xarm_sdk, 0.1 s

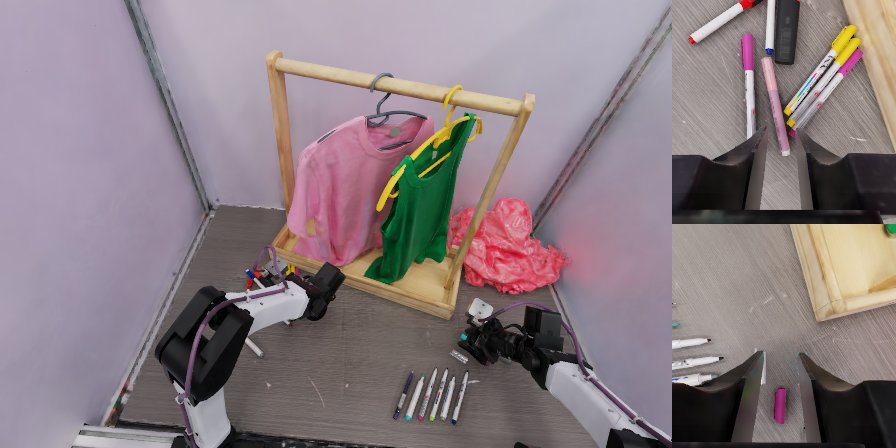R 282 -241 77, 54 63 -56, 82 -53 19, 31. L 354 205 60, 55 54 -64, 77 -63 14, 27. Camera -104 59 864, 68 4 -73, 7 -100 1
right.set_servo_cartesian([281.8, -240.7, 76.9, 160.7, -54.0, 73.1])
right.set_gripper_position(297)
left.set_servo_cartesian([353.8, 205.5, 59.5, 168.0, -49.2, 59.9])
left.set_gripper_position(258)

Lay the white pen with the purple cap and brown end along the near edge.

right.set_servo_cartesian([282.0, -240.8, 77.0, 160.5, -53.9, 73.2])
right.set_gripper_position(300)
left.set_servo_cartesian([341.5, 217.9, 48.0, 173.9, -50.2, 56.9])
left.set_gripper_position(262)
